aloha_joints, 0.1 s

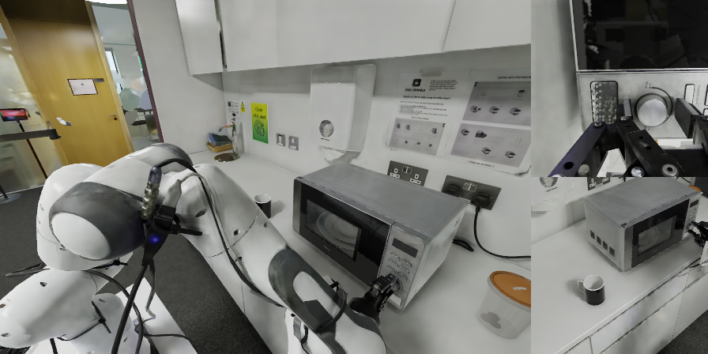R joints -61 31 7 -116 129 114 -67, 550 -496 85, 99 -17 0, 0 0 100, 47. Camera 44 -541 593, 66 63 -42, 68 -73 -3
[-1.070, 0.538, 0.123, -2.031, 2.244, 1.993, -1.173, 0.54]

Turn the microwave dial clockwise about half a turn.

[-1.070, 0.543, 0.122, -2.026, 2.243, 1.995, -1.169, 0.53]
